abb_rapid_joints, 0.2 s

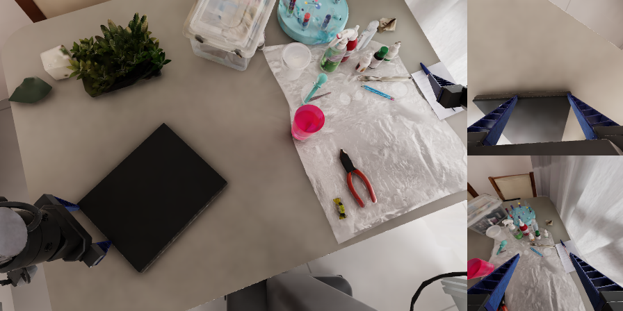R joints -10 -7 -8 -138 -15 87 -93, 437 -221 200, 80 12 -58, 14 -99 -1, 103. L joints 23 48 28 -99 66 82 -26, 172 500 21, 10 -10 -99, 69 72 0, 103. Camera 148 197 708, 26 0 -97, 0 -100 0
T_ROB_R: MoveAbsJ [-10.3,-6.5,-7.6,-138.2,-14.8,86.8,-93.3], vmax, fine, tool0;
T_ROB_R: g_MoveTo 103.4;
T_ROB_L: MoveAbsJ [23.5,47.6,27.9,-98.9,65.9,81.9,-26.5], vmax, fine, tool0;
T_ROB_L: g_MoveTo 103.4;

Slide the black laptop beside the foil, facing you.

T_ROB_L: MoveAbsJ [18.4,49.4,24.7,-96.5,66.5,82.7,-24.4], vmax, fine, tool0;
